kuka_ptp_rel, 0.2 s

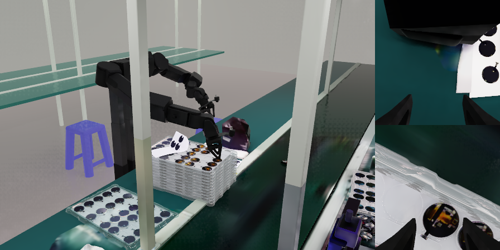R joints -75 14 70 -24 -66 22 65, 688 -194 188, 26 15 -95, 52 -85 1, 50. L joints 27 -60 -56 129 58 70 -55, 356 317 166, 51 8 -86, 18 -98 1, 56. Camera 1376 -1470 861, -52 78 -34, 83 56 0

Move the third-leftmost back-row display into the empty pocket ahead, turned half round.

R: PTP_REL {A1 -0.03, A2 0.05, A3 -0.01, A4 0.08, A5 -0.01, A6 0.08, A7 0.01}
R: GRIP(49.5)
L: GRIP(56.7)
